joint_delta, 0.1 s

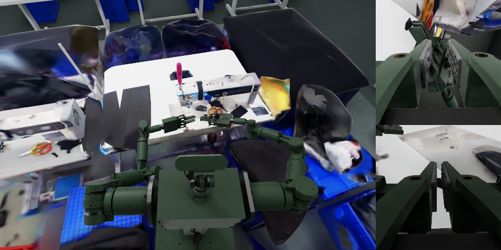R joints 165 -64 -24 62 19 28 -120, 630 -83 19, 38 85 -37, 91 -41 0, 5. L joints -118 -119 77 -71 -51 72 -23, 599 -11 66, 34 -93 -10, 28 0 96, 20. Camera -188 42 1182, 55 -1 -83, -3 -100 -1

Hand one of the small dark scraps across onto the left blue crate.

R408529658653484250445510 L500500500500500500500499
